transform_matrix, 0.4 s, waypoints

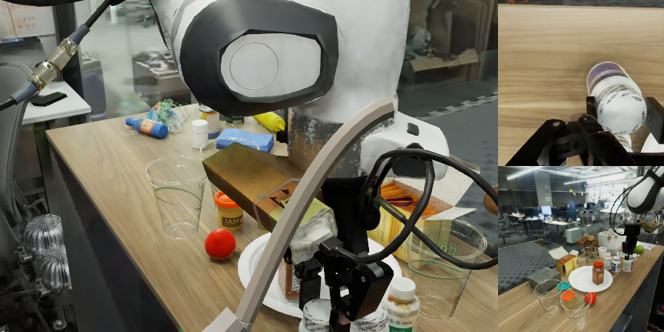R 488 -139 106, -1 2 -100, -2 100 2, 39. Camera 204 -490 472, 45 79 -42, 87 -50 0
matrix: -1.000 -0.019 -0.006 0.488 -0.019 1.000 0.015 -0.139 0.006 0.015 -1.000 0.106; gripper: 0.039

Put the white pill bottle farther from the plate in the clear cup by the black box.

matrix: -1.000 -0.005 0.002 0.422 -0.005 1.000 -0.002 0.016 -0.002 -0.002 -1.000 0.176; gripper: 0.000
